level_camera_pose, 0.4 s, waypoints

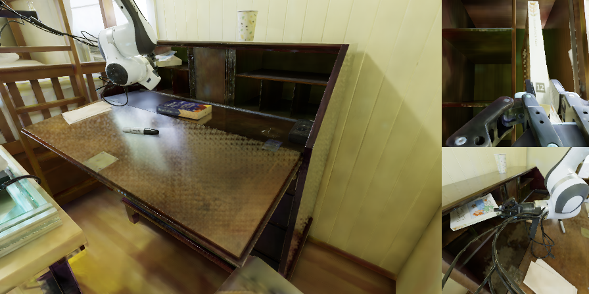R -296 109 1052, 9 0 100, 0 -100 0, 24. Camera 271, 0 46 89, 100 -1 0
R426527513509500600500400500024

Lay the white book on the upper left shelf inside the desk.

R430530520512501599499400501000
